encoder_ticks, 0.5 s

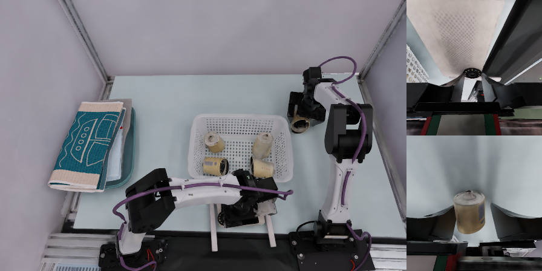R joints -5 127 97 -43 4 11, 459 -347 22, 30 -9 -95, -27 -96 1, 82. L joints -76 114 83 -60 0 9, 87 -12 47, 0 2 -100, -100 -10 0, 45. Camera -171 24 959, 54 3 -84, -5 -100 -6
1993,3492,3153,1558,2092,2169,82,1182,3348,2998,1360,2051,2149,45

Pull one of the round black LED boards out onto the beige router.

1994,3470,3276,1410,2088,2184,82,1181,3310,3021,1325,2052,2160,45
